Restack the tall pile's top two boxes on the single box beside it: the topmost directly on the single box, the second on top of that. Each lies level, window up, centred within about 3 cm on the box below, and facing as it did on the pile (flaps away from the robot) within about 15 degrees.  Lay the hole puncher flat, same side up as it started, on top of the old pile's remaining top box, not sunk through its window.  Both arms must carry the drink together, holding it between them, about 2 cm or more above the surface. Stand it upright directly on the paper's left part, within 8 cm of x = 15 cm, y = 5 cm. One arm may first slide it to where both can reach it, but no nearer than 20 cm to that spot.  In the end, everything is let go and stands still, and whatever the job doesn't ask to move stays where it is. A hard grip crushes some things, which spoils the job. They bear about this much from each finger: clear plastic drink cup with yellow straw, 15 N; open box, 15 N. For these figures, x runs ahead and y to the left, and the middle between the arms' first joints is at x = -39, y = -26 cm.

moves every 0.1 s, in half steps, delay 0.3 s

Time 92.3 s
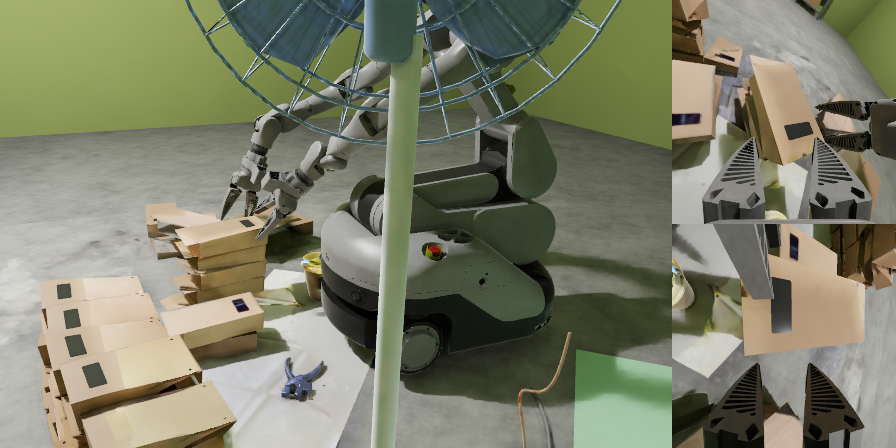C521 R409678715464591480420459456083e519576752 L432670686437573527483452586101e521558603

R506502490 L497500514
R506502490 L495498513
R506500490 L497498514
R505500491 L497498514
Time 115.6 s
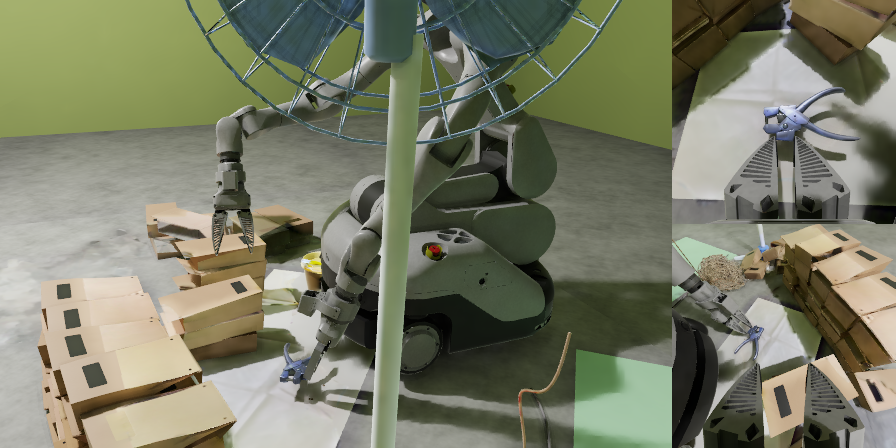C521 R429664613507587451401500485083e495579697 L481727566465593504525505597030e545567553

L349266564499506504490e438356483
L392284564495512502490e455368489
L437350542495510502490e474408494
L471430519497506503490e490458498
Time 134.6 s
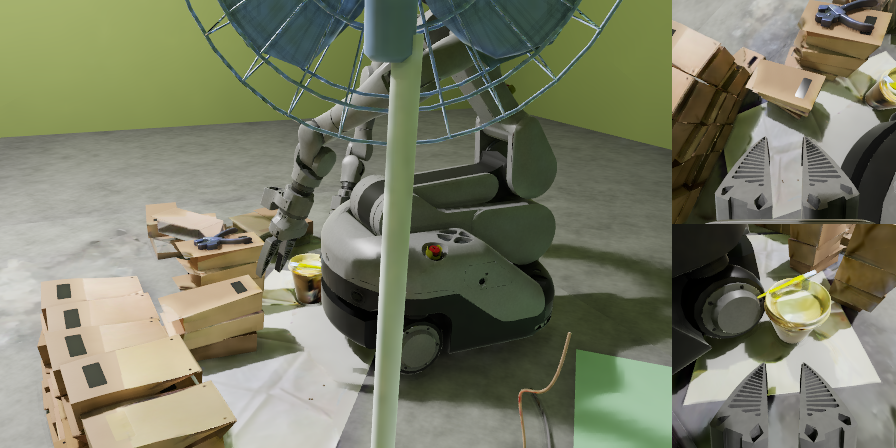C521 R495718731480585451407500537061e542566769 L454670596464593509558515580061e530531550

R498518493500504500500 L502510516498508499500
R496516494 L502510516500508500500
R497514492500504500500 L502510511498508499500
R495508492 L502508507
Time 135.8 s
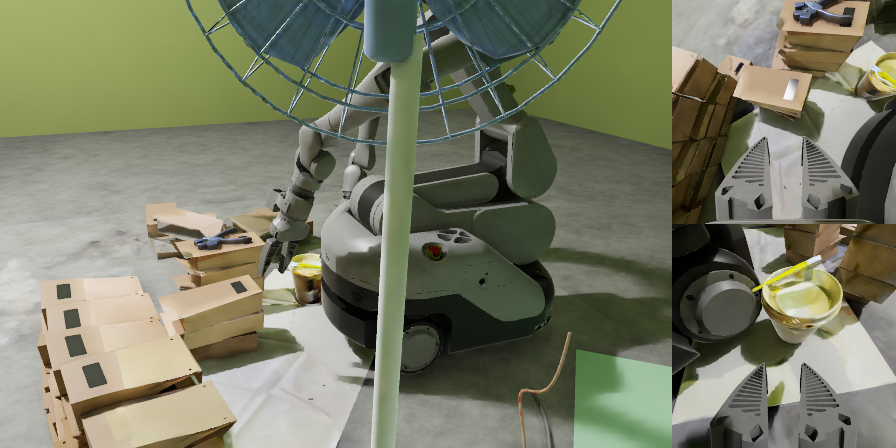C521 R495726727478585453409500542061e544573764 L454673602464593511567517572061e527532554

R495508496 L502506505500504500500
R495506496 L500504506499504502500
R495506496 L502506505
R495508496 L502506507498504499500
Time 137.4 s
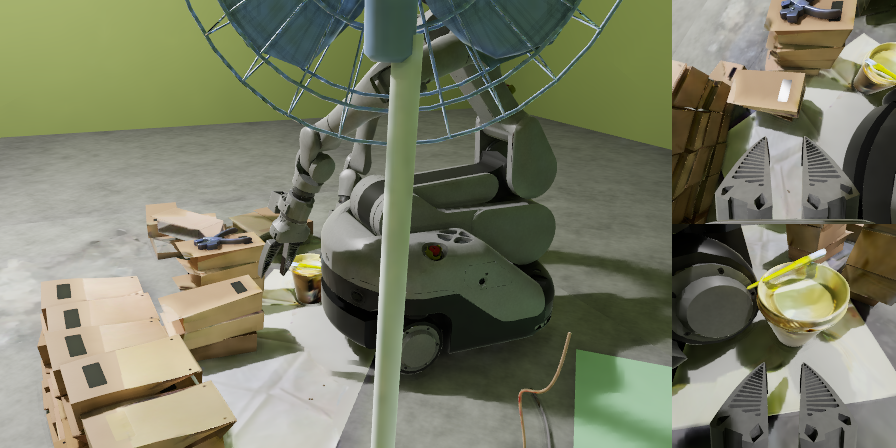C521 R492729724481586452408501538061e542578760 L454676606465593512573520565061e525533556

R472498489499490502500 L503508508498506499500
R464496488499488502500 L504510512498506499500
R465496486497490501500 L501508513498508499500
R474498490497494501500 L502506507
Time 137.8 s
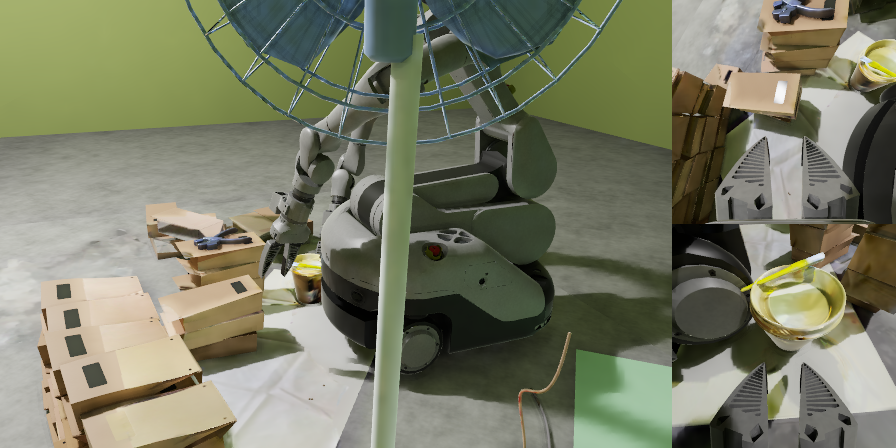C521 R487729723484586452405500533061e540581757 L454677608465593513576520562061e524533558

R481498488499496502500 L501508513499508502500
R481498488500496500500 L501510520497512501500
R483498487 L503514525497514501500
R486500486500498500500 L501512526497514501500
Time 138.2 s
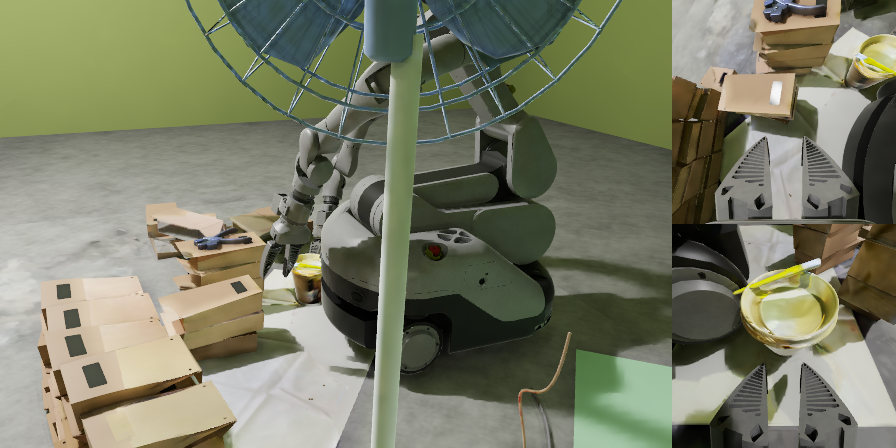C521 R482729722486586450404500527061e537585752 L455678610466593513579521558061e523534560

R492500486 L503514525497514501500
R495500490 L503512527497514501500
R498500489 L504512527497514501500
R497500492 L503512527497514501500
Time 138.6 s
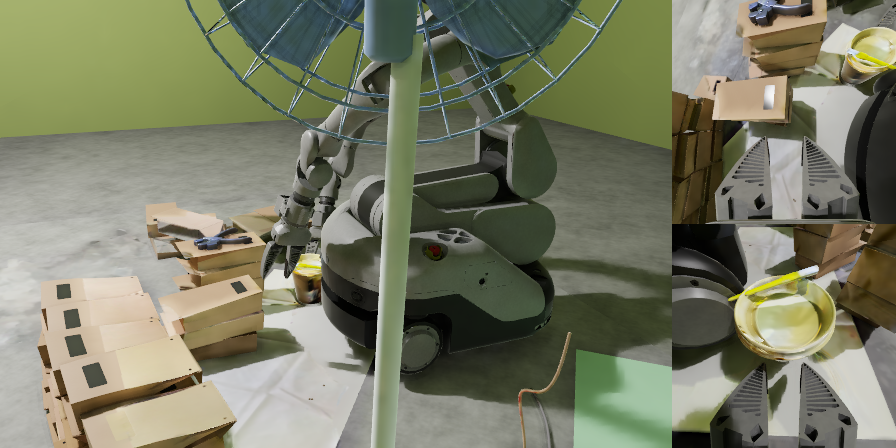C521 R479728719487586450403500525061e535585751 L455681614466593514584523550061e521535563

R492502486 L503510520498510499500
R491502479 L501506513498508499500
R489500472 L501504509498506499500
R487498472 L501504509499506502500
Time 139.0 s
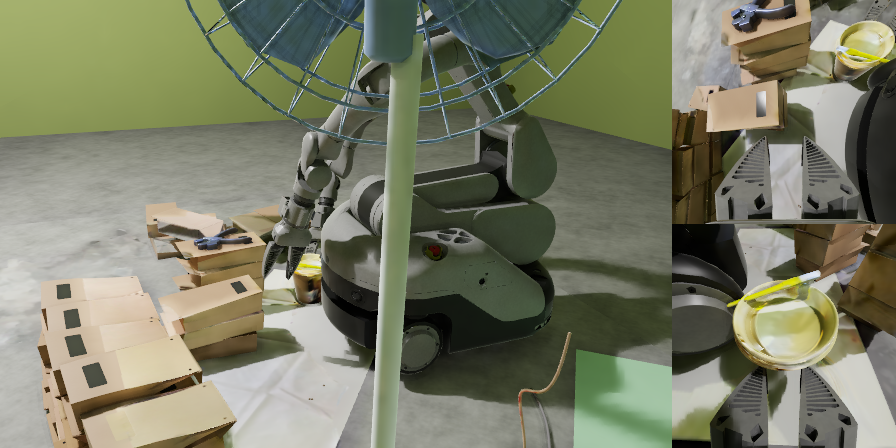C521 R479729716488585450403501524061e534585751 L455683618467593515588524542061e520536567

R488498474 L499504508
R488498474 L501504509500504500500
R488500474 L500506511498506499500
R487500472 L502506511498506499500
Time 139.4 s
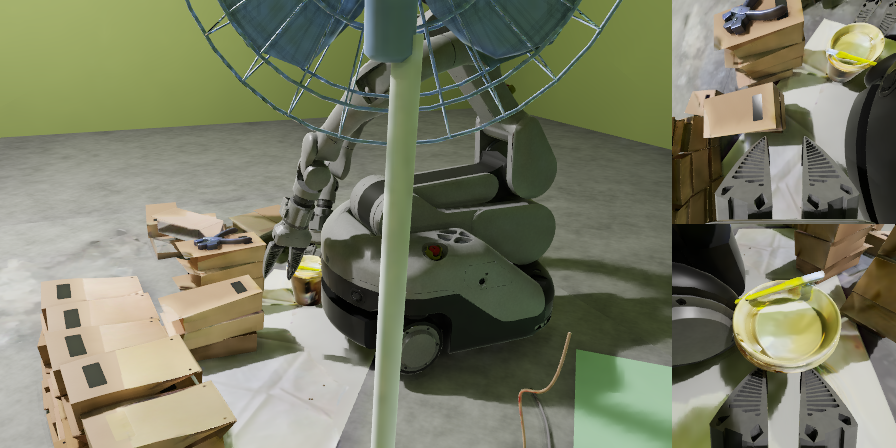C521 R478729711488586450403501525062e533584751 L456684620468593516589525538061e519536569

R487500472 L501506513499506502500
R489498468 L502508511499506502500
R491498473 L503506510498506499500
R490500475 L500506511498506499500
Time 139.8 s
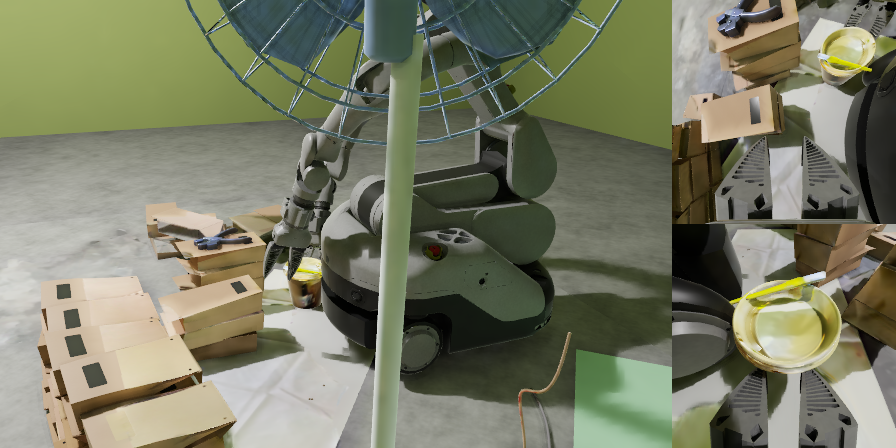C521 R476729706488586450403501525062e531584751 L456685622468593516591525534061e518537571

R490500475 L500506511499506502500
R489500468 L502508511499506502500
R489500468 L504508512498506499500
R491500473 L500506511498506499500
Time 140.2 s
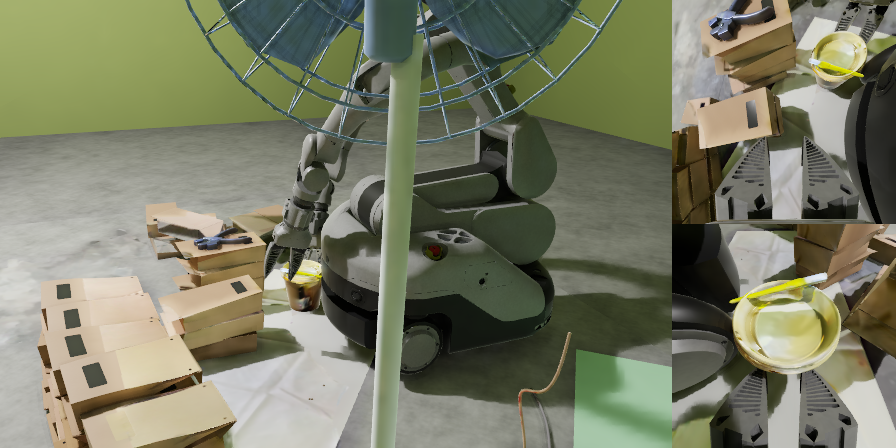C521 R474729701488586450403501525062e530584750 L456686623468593516592526530061e518537573

R491498473 L500506511500506500500
R492500471 L502508511500506500500
R491500469 L504510512500506500500
R491500467 L504510512497506501500
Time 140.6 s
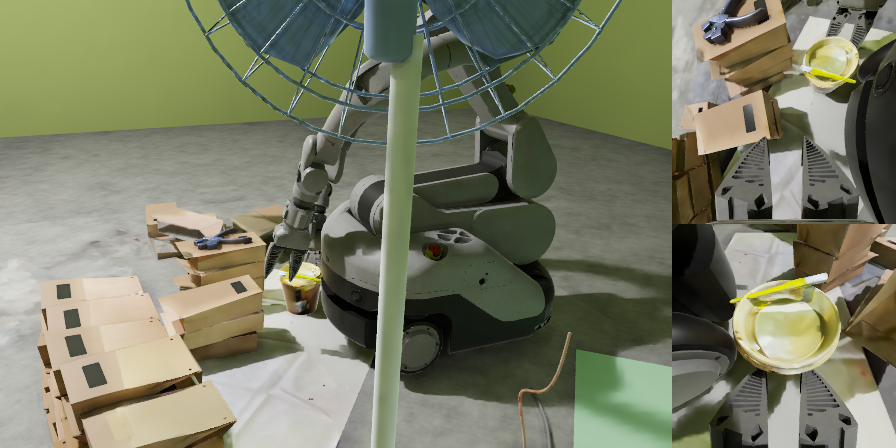C521 R472729696488586450403500525062e529584749 L456687625469594517593526526061e517538575

R492498471 L503508510498506499500
R491498473 L501508509498506499500
R490500470 L500510511499506502500
R489500468 L503512514499506502500
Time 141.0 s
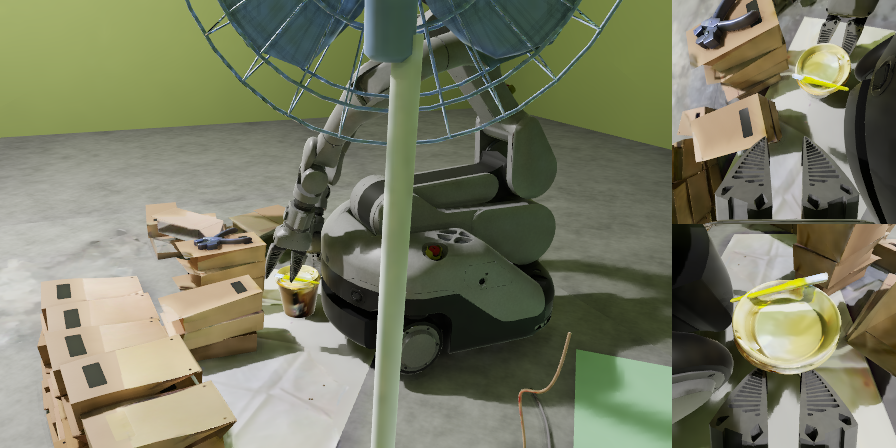C521 R470729690488586450403500525062e528585747 L456689627470594517594527522061e517539577

R489500466 L502512511500506500500
R493500474 L500508511500506500500
R494498472 L502510511498506499500
R492500471 L504512512498506499500
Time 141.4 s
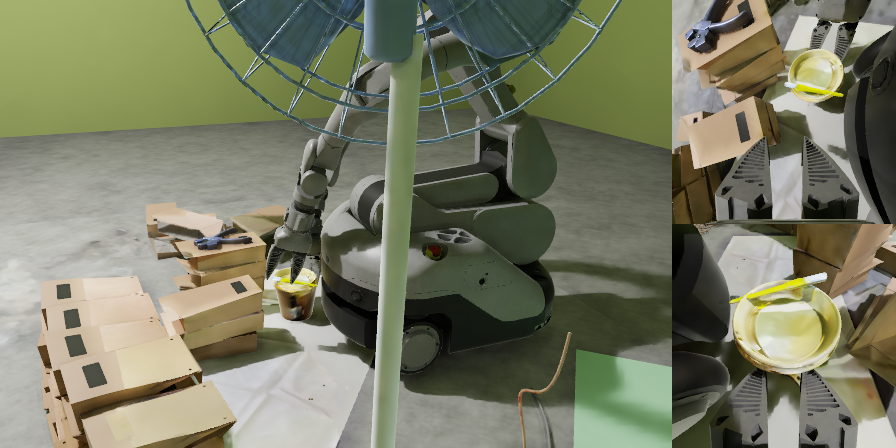C521 R469729685488586450403500525062e526586745 L456691629470594518595527518061e516540579

R489500466 L503512514500506500500
R489500468 L504512512500506500500
R492500476 L503510510497506501500
R497494497 L502512511497506501500
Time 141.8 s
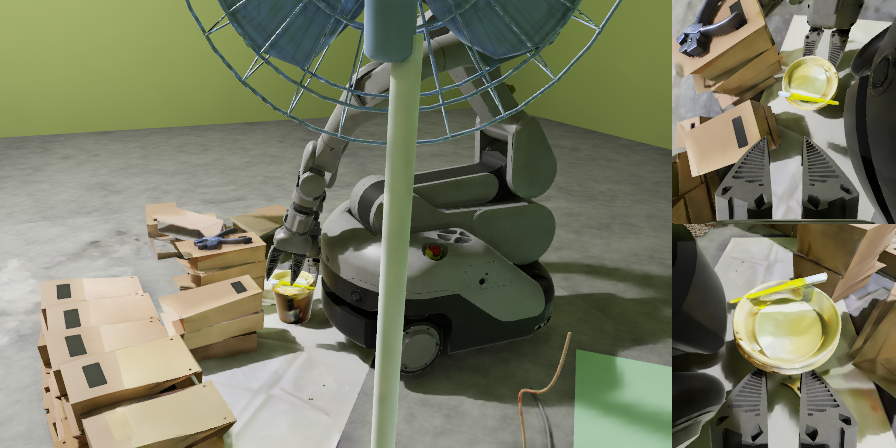C521 R467729680488586450403501525063e525587744 L456693631470594518595527514061e516542582

R504490517 L501516513498506499500
R506490530 L503518514500508500500
R509492531 L503516514500508500500
R509490523 L505520515498508499500
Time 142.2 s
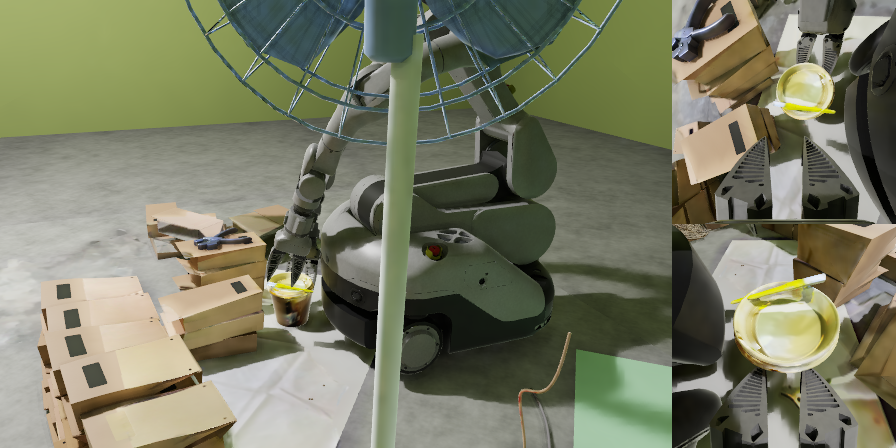C521 R466728677488585450403500524063e524587742 L456695633471594518596528509061e516543584

R508488518 L504522519497510501500
R504488517 L505522521497510501500
R503488514 L505522519498508499500
R503488510500504500500 L504522517500508500500
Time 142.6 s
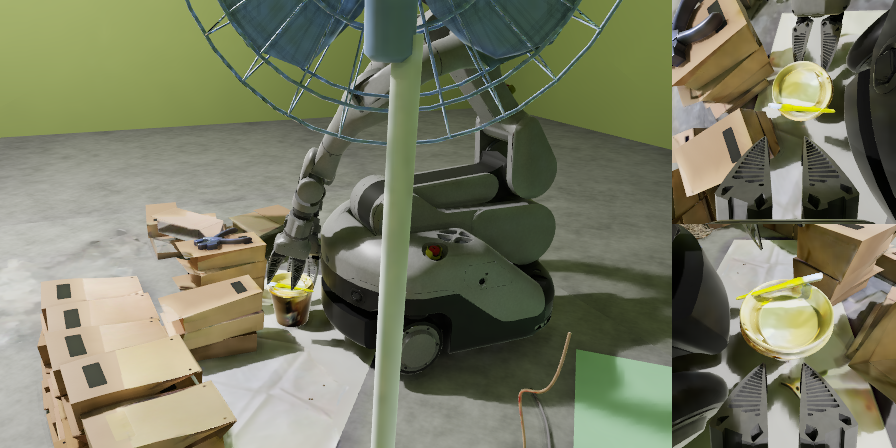C521 R467726681488586450403500524063e525584747 L456698635471594518596528504061e516546588

R503490510 L505520515500508500500
R505490510500506500500 L505518515498508499500
R503488508500506500500 L504514512
R506488507 L503510510
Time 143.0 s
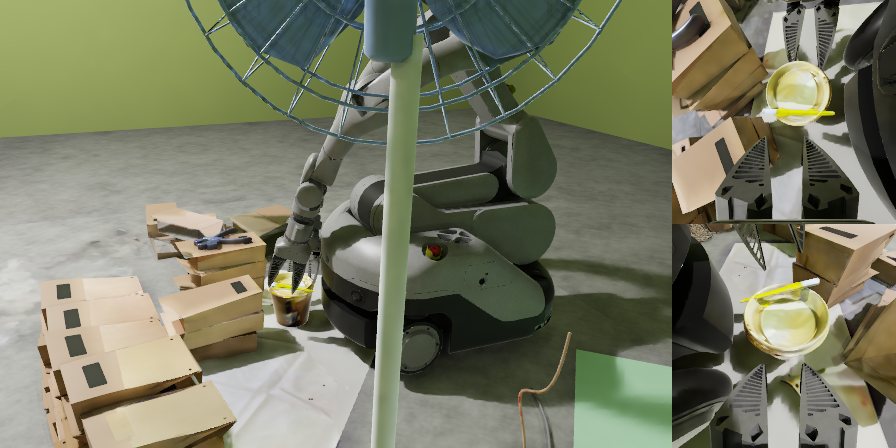C521 R468723683487585449403500524063e525582750 L457702638472594519596529498061e517549592

R504488506502504501500 L503510508500502500500
R504488506502506501500 L504508506
R506490507 L504508506500504500500
R503492508 L502506505
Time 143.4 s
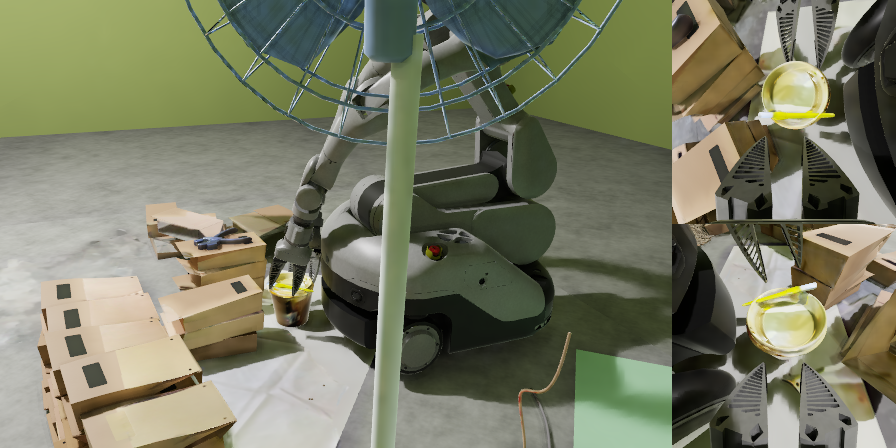C521 R468720683486585450404500526063e526580753 L457705639473594519596529495061e518552595

R502492507501504498500 L502506505
R502492505 L502506505
R502494505 L503506503500502500500
R502494505500504500500 L503506503
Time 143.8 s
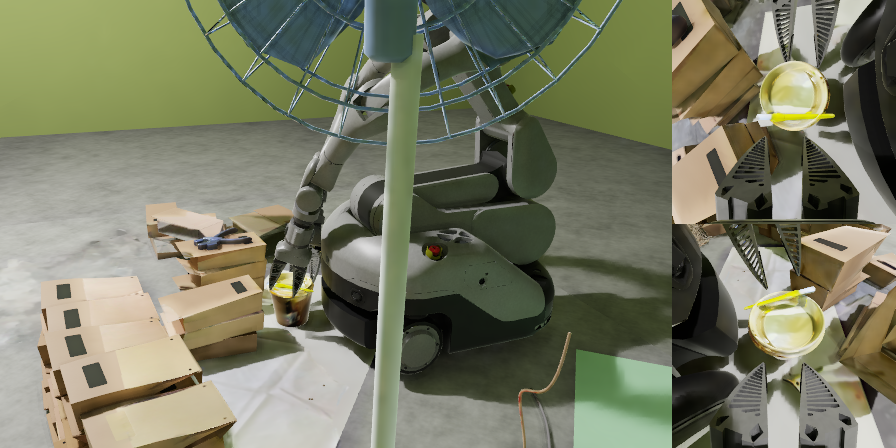C521 R469718683485585450404499528063e526577755 L457706640473594519595529493061e518553596

R502492505 L503504503
R506494507501504498500 L502504505500502500500
R504494506 L502506505
R502492505500504500500 L503506503500504500500
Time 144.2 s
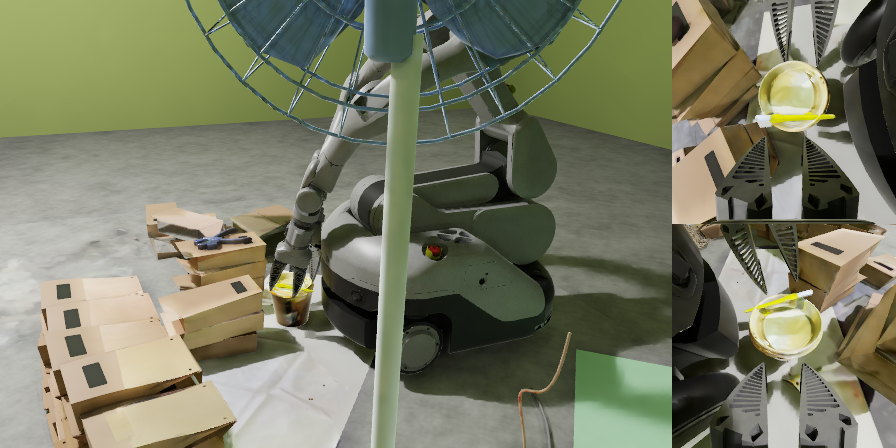C521 R469716683484585450404500529063e526576756 L457707640473594519595529492061e519554597

R502492505 L503506503
R504494506500504500500 L502506505
R502498505 L502504505
R502500507 L503502503
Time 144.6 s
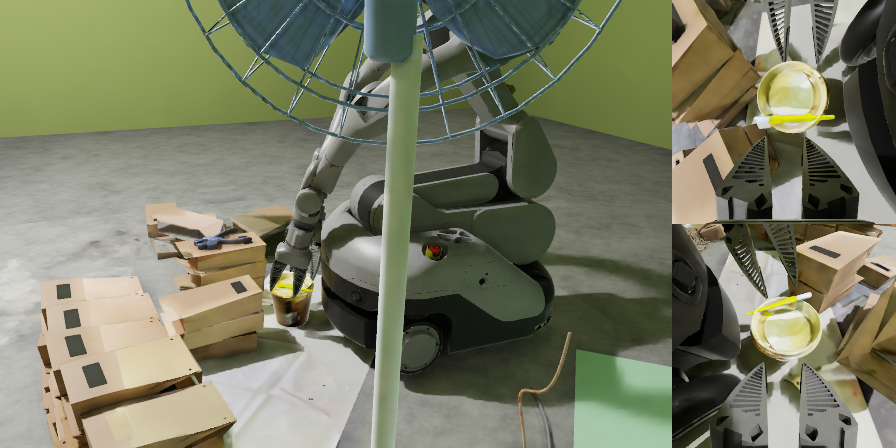C521 R469715683484585450405500531063e526575757 L457707641473594519595529491061e519554598

R502500505
R502502505
R502502505
R500502504
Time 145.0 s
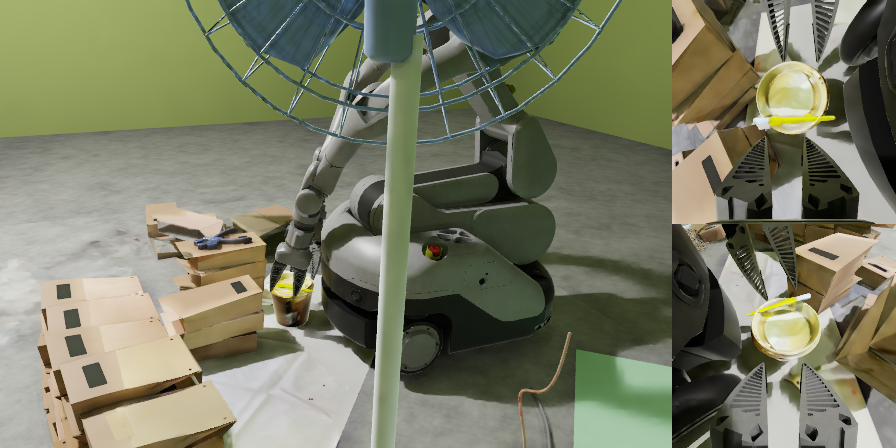C521 R469714683483585450405500531063e526574758 L457708641473594520595529490061e519555598

hold
hold
hold
hold
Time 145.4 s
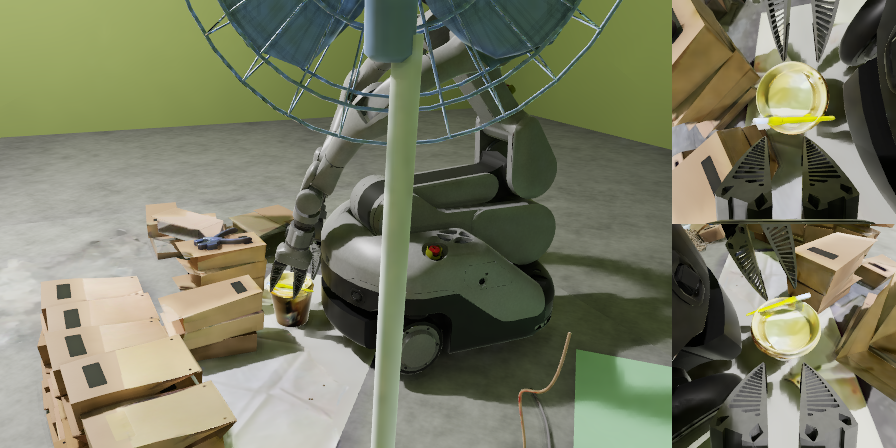C521 R469714683483585451405500532063e526574758 L457708641473594520595529490061e520555599

hold
R498500499 L500512500
R497500497 L497524501498498499500
R494500493 L499530502498496499500
R493498491 L502530507
R492496488 L502530505503496499500
R493496491 L500518504
R494496489 L502512505
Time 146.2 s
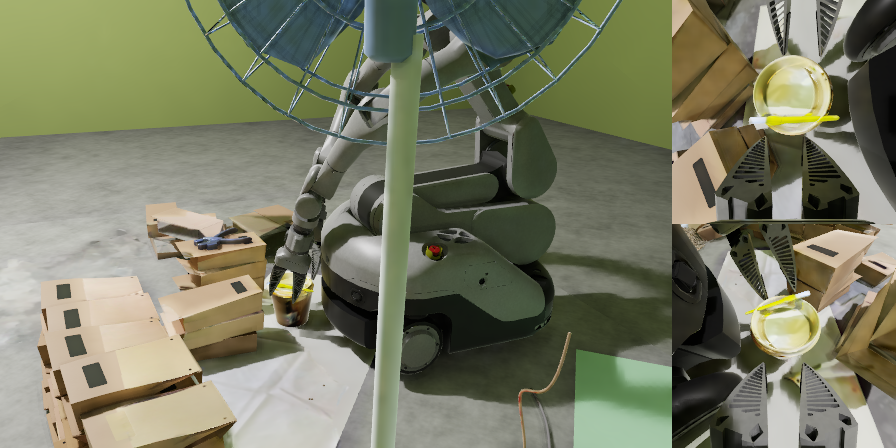C521 R469715684483586451405500532063e526574758 L457712641473594518595529491061e522559603

R494498489 L500508506
R494498487 L500508506
R496496488 L499506508
R495496485 L501502509
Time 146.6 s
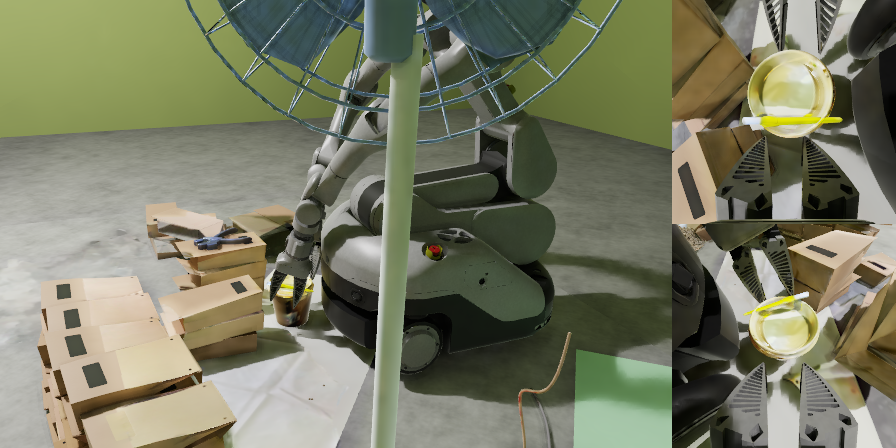C521 R468714683483586451405500532063e526574758 L457716642473594519596529493061e525564607

R495496485 L500500511e500504494
R495496485 L499498508
R494496487 L506506496
R495496485 L503504499
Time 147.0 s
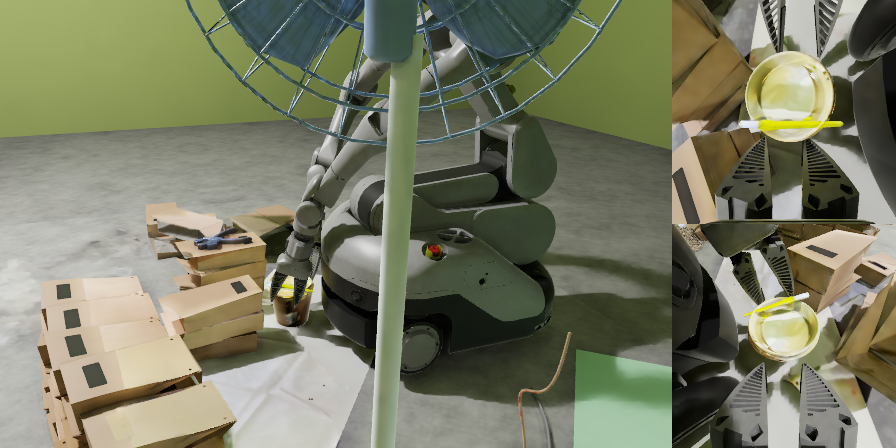C521 R468715682483586451405500533063e526575757 L457716644473594519595529492061e526565609

R495496485 L499500502
R494496487 L500498506
R494496487 L498498506
R495494490 L495496502
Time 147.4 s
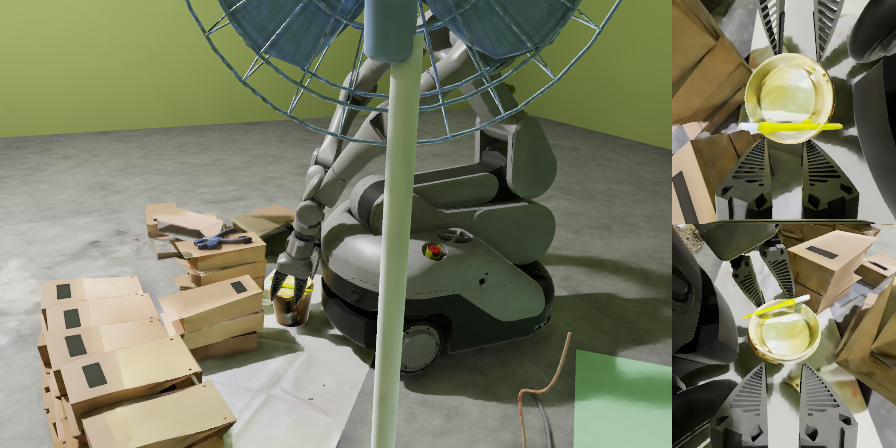C521 R468715681483586451405500533063e526575757 L457717644473594519596529493061e526566608

R497494492 L497494503
R495486492 L497488501
R495480492 L494482500
R495476492 L492478499
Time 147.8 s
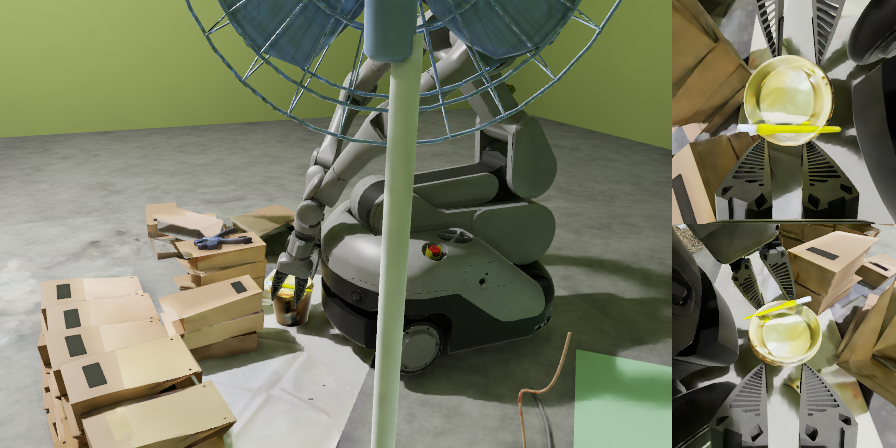C521 R468715680483586451405500532063e525575757 L458717645474595519596528492061e526566608

R495476492 L491476501
R495476492 L491476501e489486468
R494476493 L491476501e491488469
R497476490 L498482499
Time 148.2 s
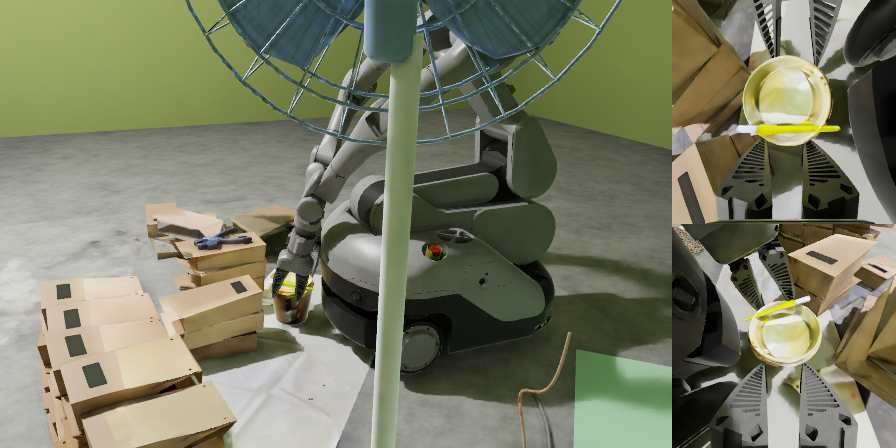C521 R468712680484586451405500532063e525573758 L458714645474595519596528492062e524563604

R497476490 L496480499
R497484492 L489484500
R497490492 L489490500
R498494493 L493494502
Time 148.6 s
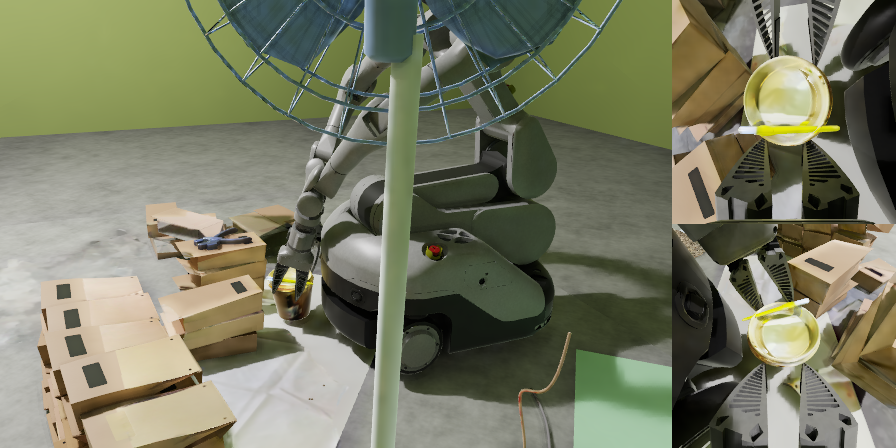C521 R468708680483586451405500532063e525571760 L458711645474595519596528492062e522561600

R497494492 L493494502
R497496492 L493494502
R497496492 L493494502
R498496493 L495496502
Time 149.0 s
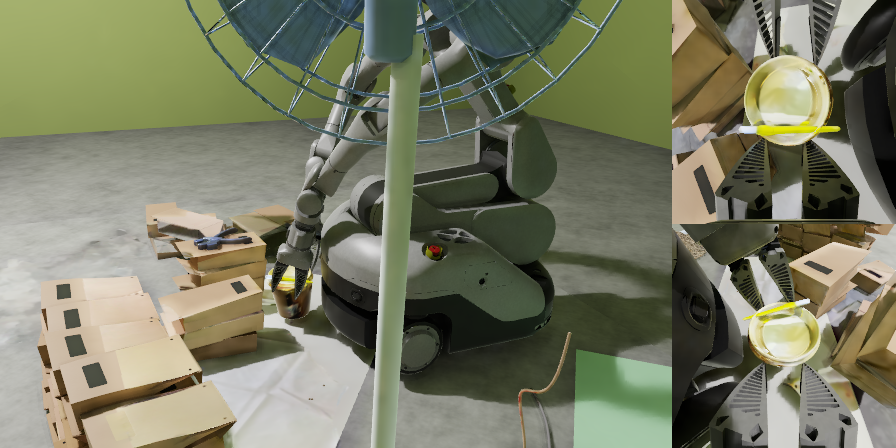C521 R467707680483586451405500532063e525570760 L458710645474595519596528492062e522560599

R500498494
R500498494
R502498494
R502498494
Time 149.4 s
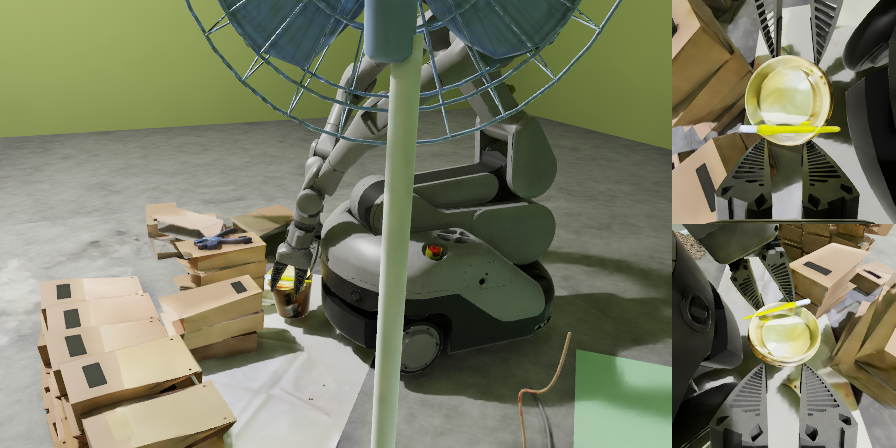C521 R467707680483586451405500532063e524570760 L457709645473595519596528493062e521559598

R502498494
R501498496
R501498496
R502498494
R502498494
R502498494
R498488493 L496488499
R495476490 L493476497
R494472489 L489472496
R494472489 L491472495
R496472488 L494472493
R494470487 L492470493
R495470485501500498500 L492468493499498502500
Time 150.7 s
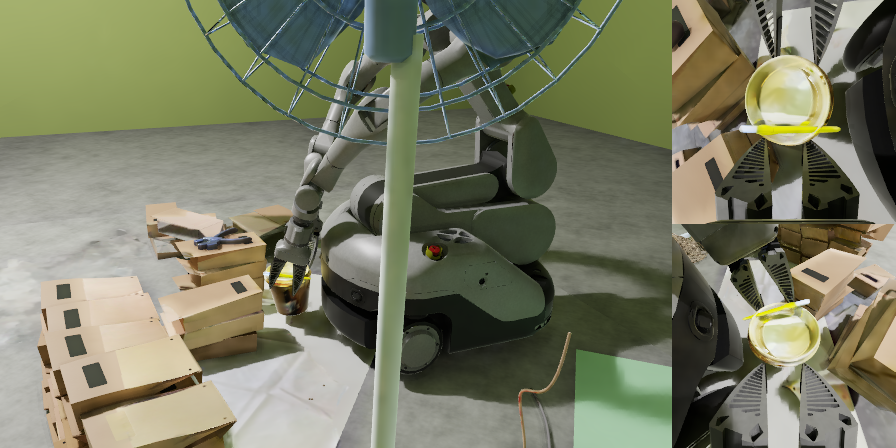C521 R466703679483586451405500532063e524568761 L456706643473595518596528493062e520556595

R495470485 L492468493
R496470488 L492468493
R498476489 L493474495
R501478487 L496476494
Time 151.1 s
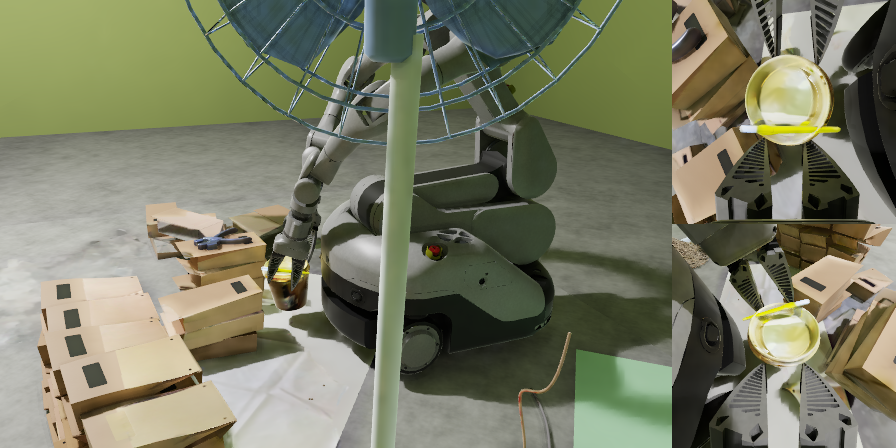C521 R465698677484586452405500533063e523565763 L456700641473595518596529493062e518552591

R504476484 L499474491
R503472482 L500470489
R503472482 L500470489
R502472484 L500470489
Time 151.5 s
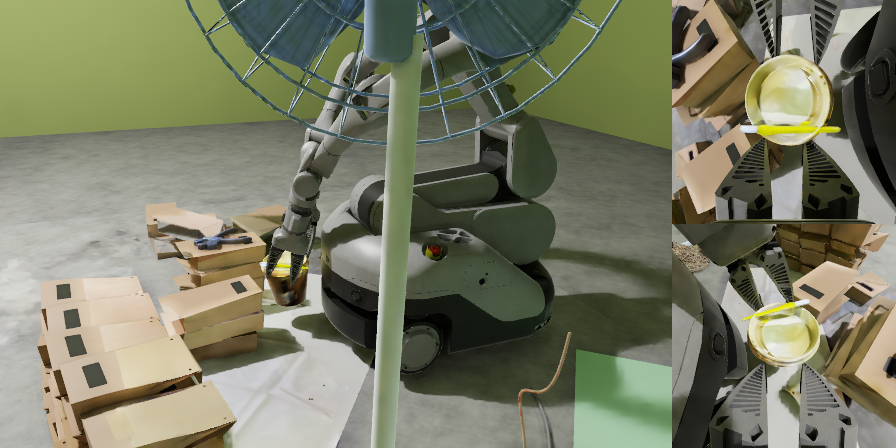C521 R465693675484586452405500533063e522563763 L455696639473595518596529494062e517548587

R505472482500498500500 L500470489
R503478486e506500502 L499476491
R505480487e507502503 L499478491498500499500
R523492491 L508482495
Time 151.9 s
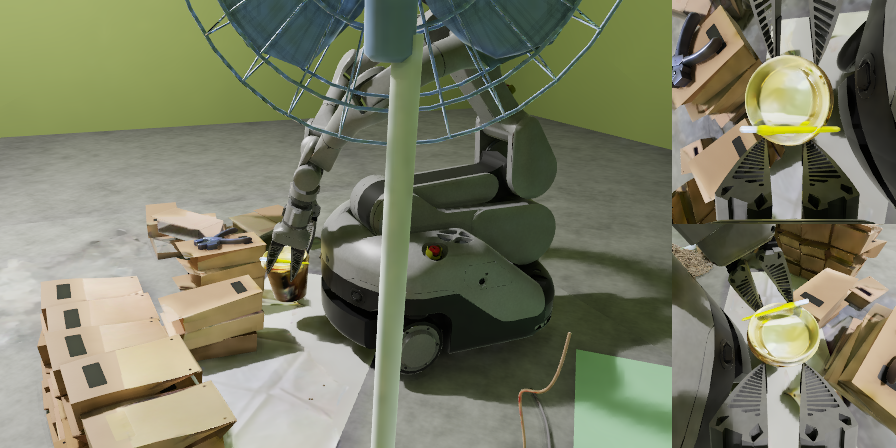C521 R465688672484586452405500532063e521561764 L456691637473595518596529494062e516543583

R522488487 L510480491
R516482480 L506476485
R513480477 L505476482499498502500
R509476476498498499500 L503476480
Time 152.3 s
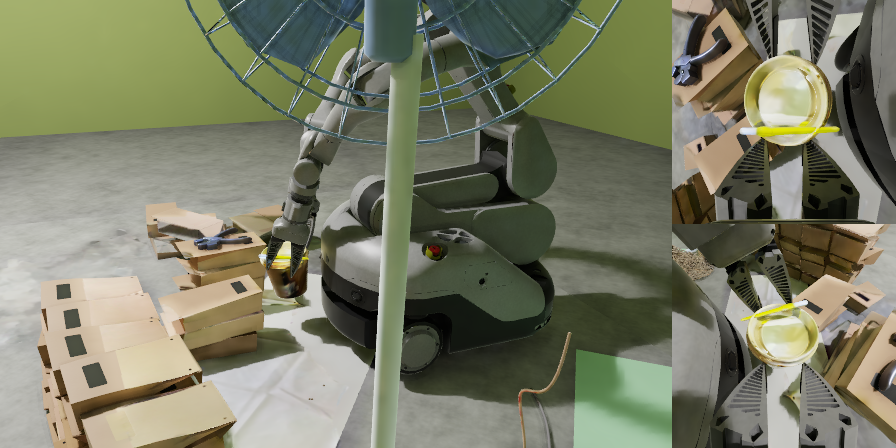C521 R465683670483586452405499532063e521560765 L456687634473595517596528493062e516540580

R509476476 L505476482
R506484483 L502484490
R506486479 L503486486
R506486472 L503486480
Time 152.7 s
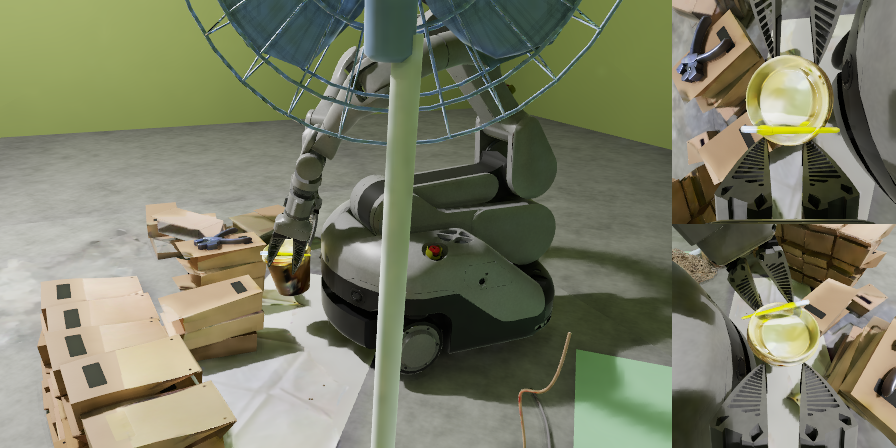C521 R467680666484586452405500532063e521560765 L458682631473595516596528494062e516536575

R506484468499498502500e503520493 L504486474
R506484468e504522491 L503486475497500501500
R522498476 L508486479
R517498472499498497500 L507490477
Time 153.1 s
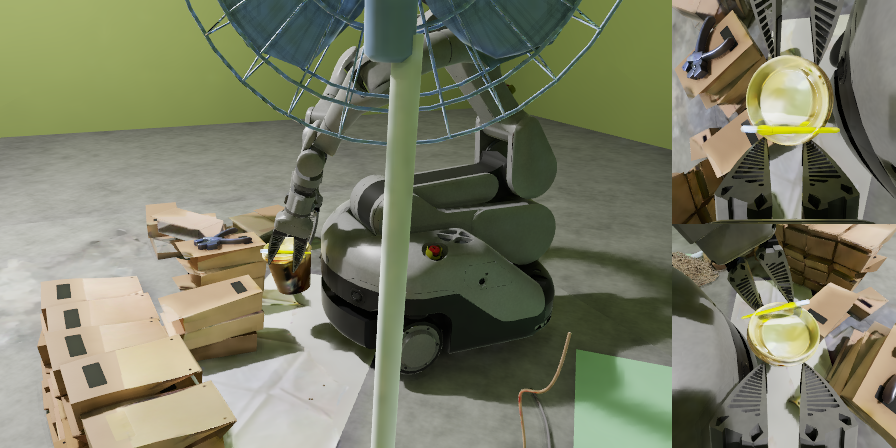C521 R466676662483586452405499532063e520560764 L458679627472595516596529494062e517533572

R513496466 L503492471
R507494466 L501494470500498500500
R505494465 L498494471
R505494465498498499500 L500494472
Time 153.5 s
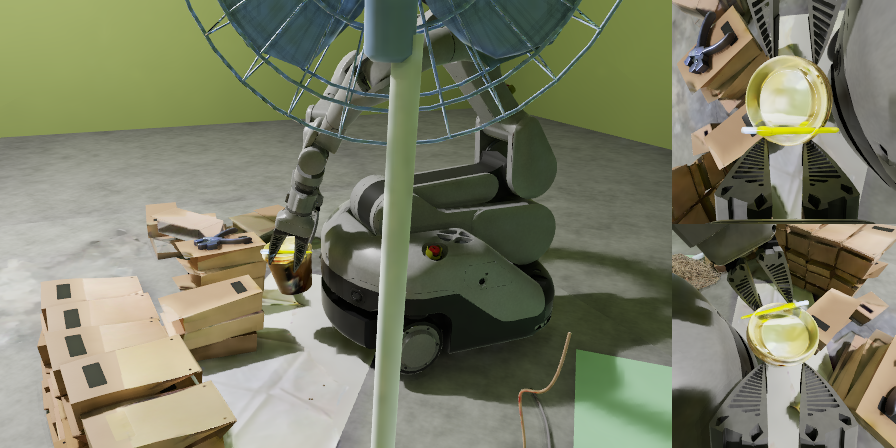C521 R468675658484586452405499531063e520564762 L460677622472595514596529494062e518530568

R504496474 L501496481
R504498474e504526484 L501498481
R505500470e503532480 L502498477499502502500
R517508472 L502498477
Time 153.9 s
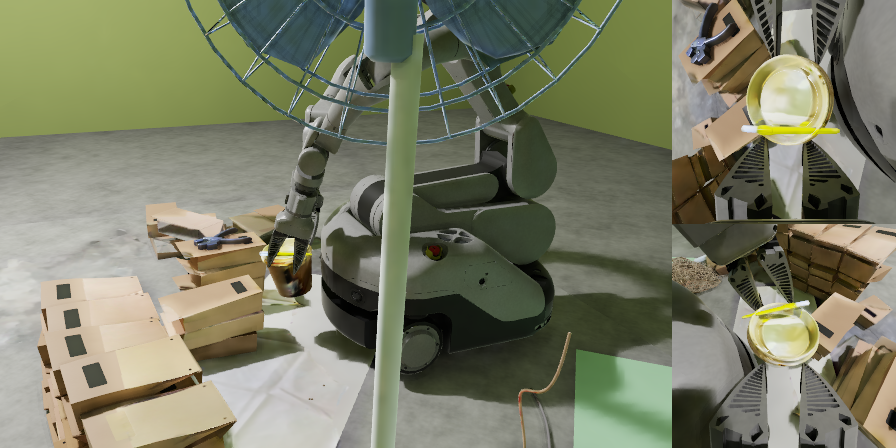C521 R468674652484586451405499530063e519567759 L460676616472595514596529496062e520528565

R512506475 L501498481500500500500
R506504472500498500500 L498498478
R505502465 L502500473499500502500
R505502465 L500498472
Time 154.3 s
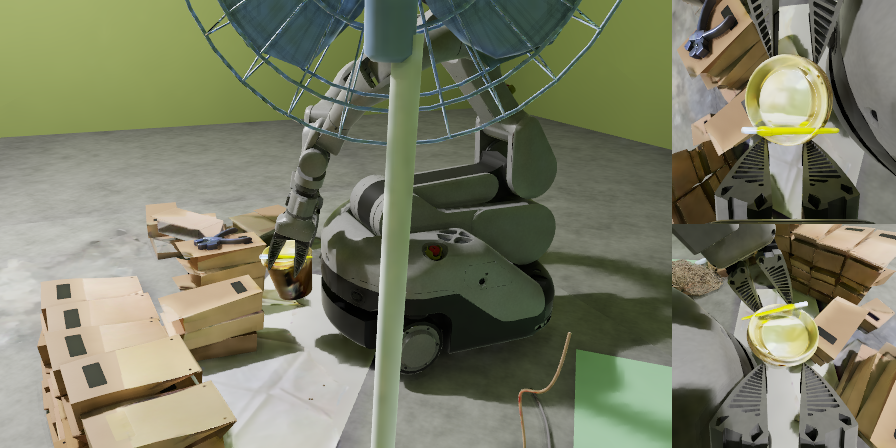C521 R468674647484586451405500530063e519572756 L461676611472595513596529496062e521527562

R505502465498498499500 L500498472e503490493
R505502465 L499498474498502499500e502490494
R504502467 L497498473
R505502476 L496498481
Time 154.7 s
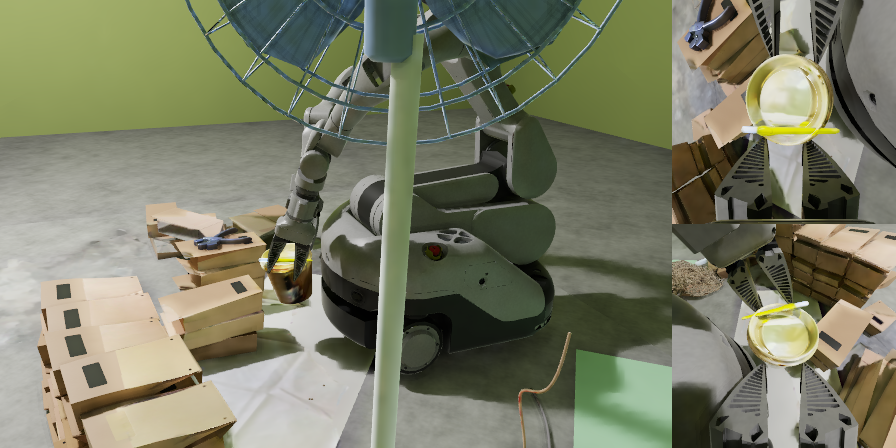C521 R469674641484586451404500530063e518576752 L461677605472595512596529496062e522526560

R506502474498496499500 L501500481499500502500
R507504471 L502500477
R508504467 L502502473
R508504467 L502500473
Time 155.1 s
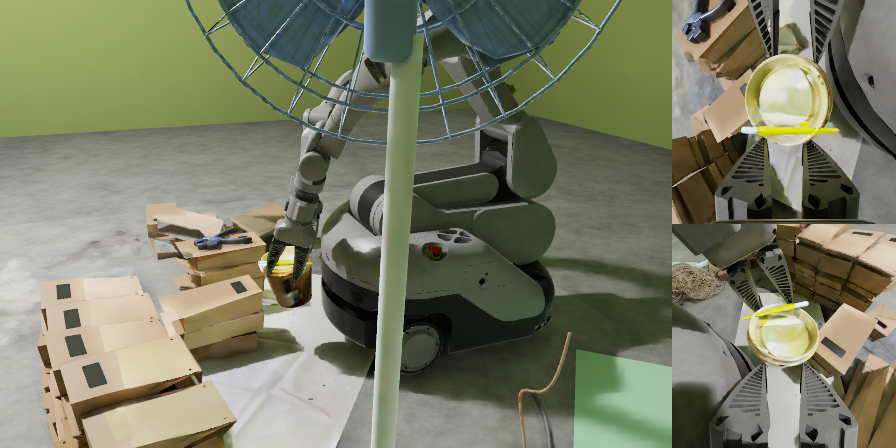C521 R469674636485586450404500529063e516579748 L461677600472595511596528496062e523525558

R507504464 L502500473500500500500
R507504464 L503502471
R507504466 L502502473497500501500
R506504472 L502500479
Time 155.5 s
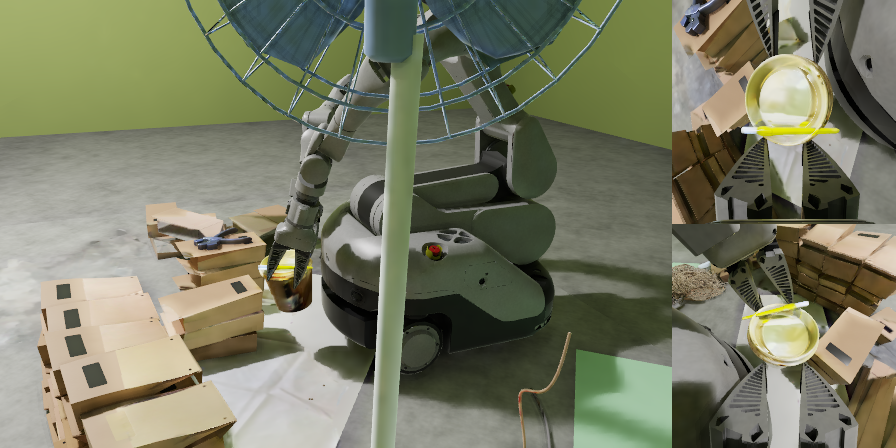C521 R469675631485585450404500528063e516581744 L462677595472595511596529496062e525525556

R506504472497498501500 L502502479
R509506471 L502504477
R508506467 L504504474500500500500
R507504464498498499500 L503502471
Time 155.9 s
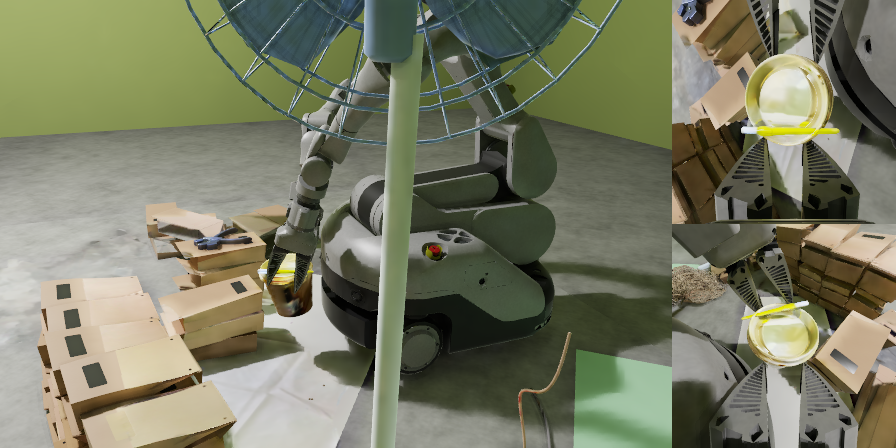C521 R470675626485585450404500528063e515584739 L463678589472595509596529497062e526524554

R509504465 L504502472500500500500
R508506467 L504504472497500501500
R508506467500496500500 L504504472
R506504472 L502502479
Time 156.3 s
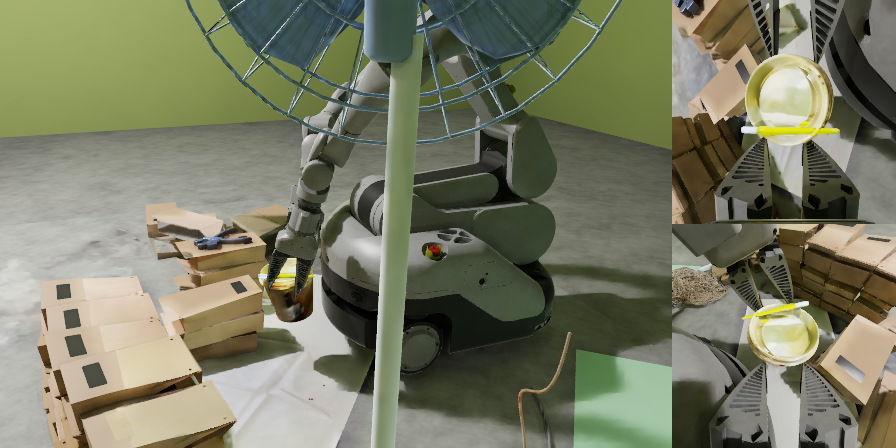C521 R470676620485585449404500527063e515586735 L464678584472595509596529497062e527524552

R507504471 L502504477
R510508469 L505506476500500500500
R510508468498498499500 L506506472
R510508468 L506506474500500500500
